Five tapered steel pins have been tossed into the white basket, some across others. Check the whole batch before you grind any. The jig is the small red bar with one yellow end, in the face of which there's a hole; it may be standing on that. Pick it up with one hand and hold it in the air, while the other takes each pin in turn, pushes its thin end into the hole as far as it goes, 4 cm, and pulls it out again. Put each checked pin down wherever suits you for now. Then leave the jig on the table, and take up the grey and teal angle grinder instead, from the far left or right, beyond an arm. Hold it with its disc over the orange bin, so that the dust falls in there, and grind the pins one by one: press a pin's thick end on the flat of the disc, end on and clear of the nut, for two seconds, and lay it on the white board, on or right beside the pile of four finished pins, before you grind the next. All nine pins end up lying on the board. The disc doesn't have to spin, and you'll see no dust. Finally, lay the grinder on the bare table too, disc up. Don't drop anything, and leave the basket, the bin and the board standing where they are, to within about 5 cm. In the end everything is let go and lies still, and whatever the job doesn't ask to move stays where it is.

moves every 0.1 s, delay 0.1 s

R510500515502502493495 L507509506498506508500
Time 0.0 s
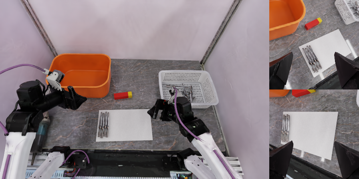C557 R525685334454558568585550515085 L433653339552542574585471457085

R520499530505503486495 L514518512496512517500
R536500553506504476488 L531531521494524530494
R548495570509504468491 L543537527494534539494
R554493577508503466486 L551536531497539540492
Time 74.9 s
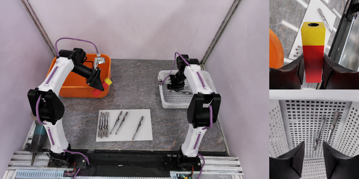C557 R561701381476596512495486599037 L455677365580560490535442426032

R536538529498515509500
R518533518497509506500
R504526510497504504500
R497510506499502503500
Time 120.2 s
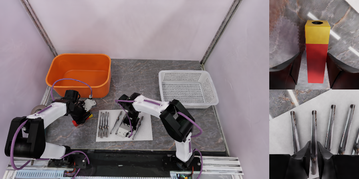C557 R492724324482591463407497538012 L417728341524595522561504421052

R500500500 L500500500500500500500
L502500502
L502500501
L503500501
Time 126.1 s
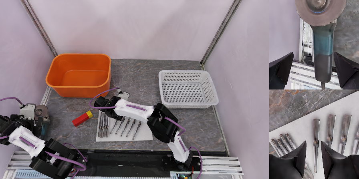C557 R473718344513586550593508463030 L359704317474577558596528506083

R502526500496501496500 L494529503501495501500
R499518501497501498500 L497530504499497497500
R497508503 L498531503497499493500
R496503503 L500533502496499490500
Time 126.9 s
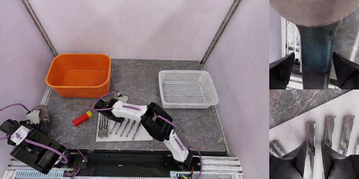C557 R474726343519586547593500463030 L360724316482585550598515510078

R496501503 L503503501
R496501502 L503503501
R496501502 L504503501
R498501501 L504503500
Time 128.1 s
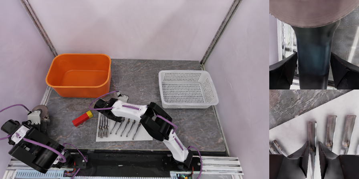C557 R474726343518587546593500463016 L361725316483585550599514510062

R500501500500500500487 L498498501500500501460
R500501500500500500487 L498498501500500501460
R499501500501500500487 L498498501500500501460
L498498501
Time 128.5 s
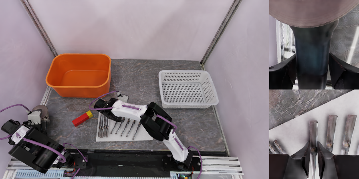C557 R474726343518587546593500463013 L361725316483585550599513510058

L498499501
L498499501
L498499500
L498499500
L498499501
L498499501
L498499501
L498499500
L498499500
L498499501
L498499501
L498499501
L498490501
L498482501
L498473501
L498464501
L496456503502501502490
L493449507505501505490
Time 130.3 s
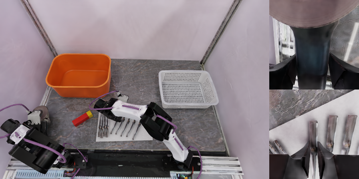C557 R474726343518587546593501463013 L363724313487588545599510510057

L488443512508502507490
L484439516510502510490
L482437518511502510490
L482437518511502511490
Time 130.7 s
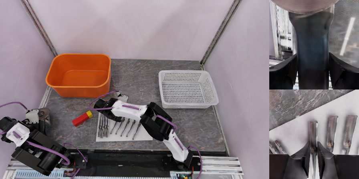C557 R473726343518587546593501463014 L365717311490590541599506511056

L483437517511502511490
L485437516511502510490
L485437517512503511490
L483436519513503512490
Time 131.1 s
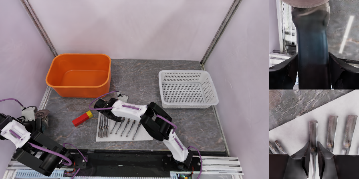C557 R473726343518587546593501463014 L365710311491592539599505511056

L481441520514503513490
L482446520514503513490
L484454519514503513490
L485458519514503513490
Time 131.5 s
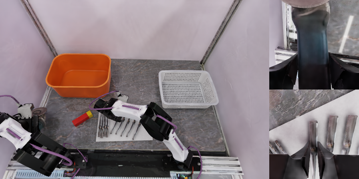C557 R473726343518587546593501463014 L364704311491592539599505511056

L484460519514503513490
L483460519514503513490
L482460520514503514490
L481459520514503514490
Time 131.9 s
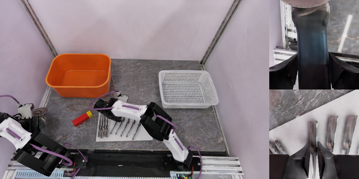C557 R473726343518587546593501463014 L365703311492592539599504511056

L482461520514503514490
L484467519513503511490
L489477517511503507490
L493489513508503503490
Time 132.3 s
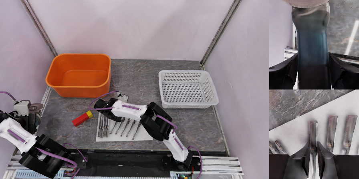C557 R473726343518587546593501463014 L362695313483588545599513510056

L495497509505502501490
L496500506503501501490
L495500504
L495500503
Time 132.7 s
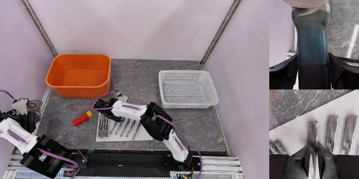C557 R473726343518587546593501463014 L362694315484585549599514509056

L496501503
L498502501
L499502501
L500503500
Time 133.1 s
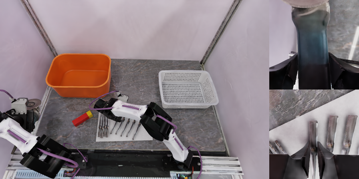C557 R473726343518587546593501463014 L360693316482584551598515509056

L501503500
L501502500
hold
hold
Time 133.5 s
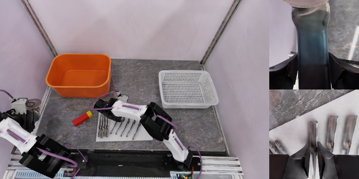C557 R473726343518587546593501463014 L360693316483584551598515509056

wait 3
L503495506508499499490
L506488513516498499490
L509481519523498499490
L512475523528499500490
L516470526531502501490
L518467529532506501490
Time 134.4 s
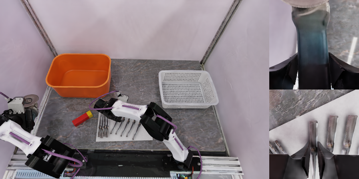C557 R473726343518587546593501463014 L361689319481575563598513514056

L519465532532510502490
L518462533532513503490
L518460534531517505490
L519456534530520507490
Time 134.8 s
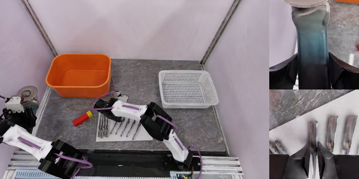C557 R473726343518587546593501463014 L365682325483559579598511514056

L519455534528523509490
L521454533527525510490
L523455533525527512490
L524455533524529513490
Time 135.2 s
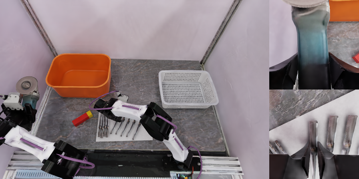C557 R473726343518587546593501463014 L367674332491542590599514504056

L526455534523531515490
L525456534522532515490
L523457534520532517490
L520457533519531518490
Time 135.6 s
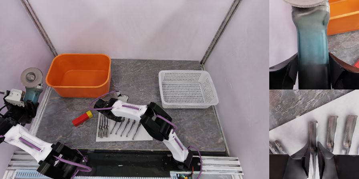C557 R473726343518587546593501463014 L372667340507529596597522486056

L519455533519530520490
L519452534521530522490
L521453535522531523490
L522456536522531522490
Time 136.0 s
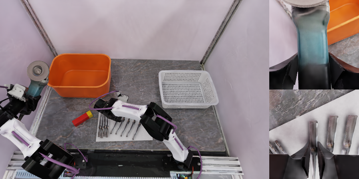C557 R473726343518587546593501463014 L374662349525522594589534469056

L523460537521531521490
L523463537521529521490
L524467539521528521490
L526470539522528520490
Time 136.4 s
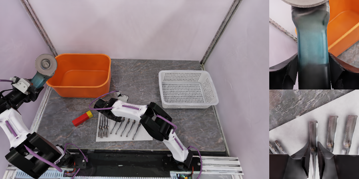C557 R473726343518587546593501463014 L377658361544515588574550455056

L528473540522527519490
L529476540522526519490
L524476528519520515490
L525477527519519515490
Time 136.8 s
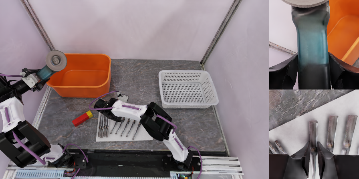C557 R473726343518587546593501463014 L383657375560512579556565448056

L527478527520519515490
L526477524519518514490
L531481527520519513490
L534484526520519513490
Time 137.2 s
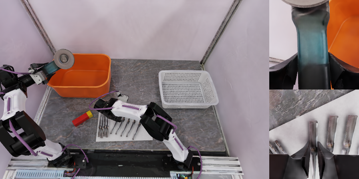C557 R473726343518587546593501463014 L388658385569511571542575448056

L532483523519518512490
L534484525520518512490
L536485525520517511490
L535485521519516510490
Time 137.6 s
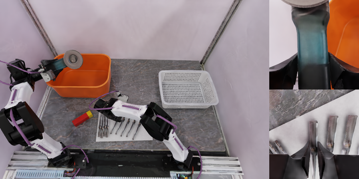C557 R473726343518587546593501463014 L395661394577510563529582451056

L537487521519516509490
L536487519518515508490
L532485516517514507490
L526481510516512506490
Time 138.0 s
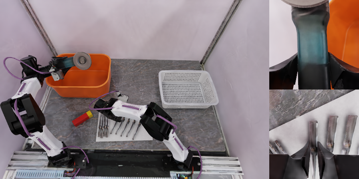C557 R473726343518587546593501463014 L404667403583510554518587455056

L522479507514510505490
L519478503513509504490
L519477503513509503490
L519478502512509503490
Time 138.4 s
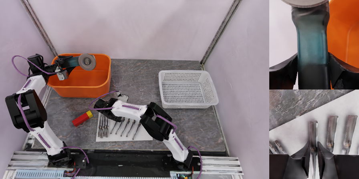C557 R473726343518587546593501463014 L409670407586511550513590458056

L518478501511508502490
L517477499510508502490
L516476498510508502490
L515476499510507502490
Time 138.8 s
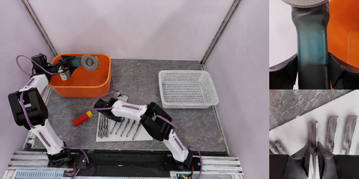C557 R473726343518587546593501462014 L411672409587511548511591460056

L515476498509507501490
L514477496508507501490
L513475495507506501490
L511474494508506501490
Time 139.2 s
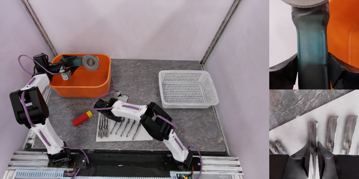C557 R473726343518587546593501462014 L412673410588511547510592461056

L510472493507506501490
L510473493507506500490
L510473492506506500490
L510477492506505500490
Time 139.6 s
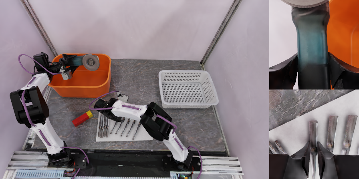C557 R473726343518587546593501463014 L412672411588511546509592463056

L510480491504505500490
L508483491503504499490
L505485492503503499490
L503485493503502499490
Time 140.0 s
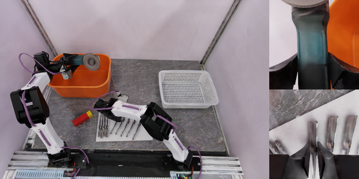C557 R473726343518587546593501463014 L414670411589510544508593464056

L501485493503502500490
L501486494503502500490
L501490494
L501495496
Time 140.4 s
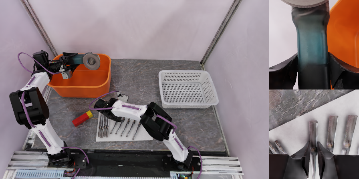C557 R473726343518587546593501462014 L415667410589509544507594466056

L500500498
L499504499
L499505500
L500505500
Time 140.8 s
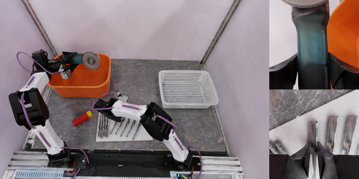C557 R473726343518587546593501462014 L415665409590508543507594468056

L501504500
L501503500
L501504501
L501504500
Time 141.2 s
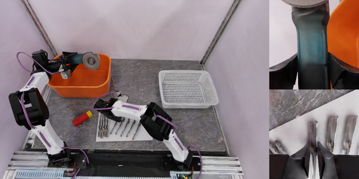C557 R473726343518587546593501462014 L415665409590509543507594467056

L500504500
L500504500
L501504500
R499485500501500504490 L501504500
R497470500502500509490 L501504500
R483445505502502522490 L501504500
R468419509503503534490 L501504500
R456394517503503544490 L501504500
R453376522505503548490 L501504500
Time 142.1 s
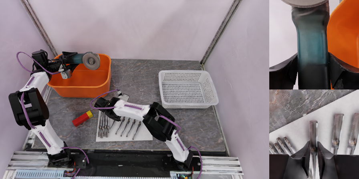C557 R469722345507588547591514460014 L415665409590509543506594467056

R451368524506501550490 L501504500
R450366523506499551490 L500503500
R452366519505496552490 L500503500
R453362517505495553490
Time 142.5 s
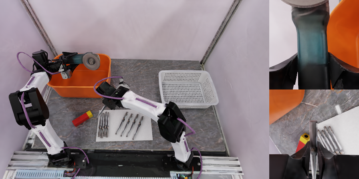C557 R457696354475582552575551457014 L415666409590509543507594467056

R456358517506493554490 L501499499
R458354517507492555490 L501497498
R468370518506491548490 L501497498
R477389519506492540490 L502497498
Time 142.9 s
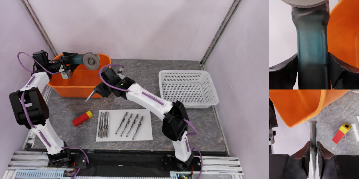C557 R445672363445564554548577457013 L415667409590509543507594466056

R489422524505493528490 L501497498
R497452529505495518490 L501497498
R501468523504496511490 L501497498
R502467516505496509490 L501497498
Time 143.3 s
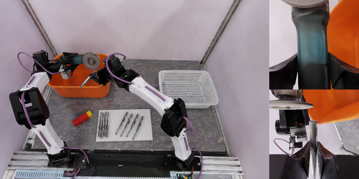C557 R442661375434551555530585458014 L415667409590509543507594466056

R500455503507495509490 L501497498
R498445494508494511490 L501497498
R497442490508494511490 L501497498
R498444490508494510490 L501497498
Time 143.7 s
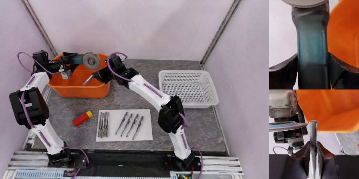C557 R443666380435552555530584455014 L415667409590509543507594466056

R498445490508494510490 L501497498
R498445490508494510490 L502497498
R499450491507495509490 L502497498
R500454492507496508490 L502499498
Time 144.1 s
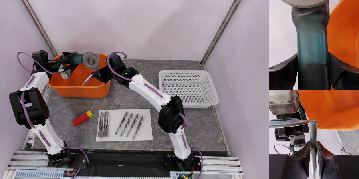C557 R442663379433551554529585456014 L415666410590509543507594467056

R502461495507498507490 L503500498
R504476496505499503490 L502500498
R503492498 L502500498
R502506501 L502500498
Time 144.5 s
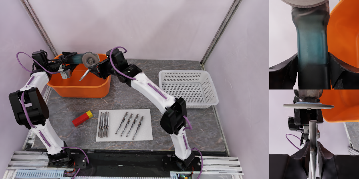C557 R442650377427541555523590463014 L415666410590509543507594467056

R500514502498501497490 L502500498
R500515502498501497490 L502500498
R500514502498501497490 L502500498
R500514502498501497490 L502500498
R500514502498501497490 L502500498
R500514502497501498490 L502500498
R500513501497500498490 L502500498
R500513501498500498490 L502500498
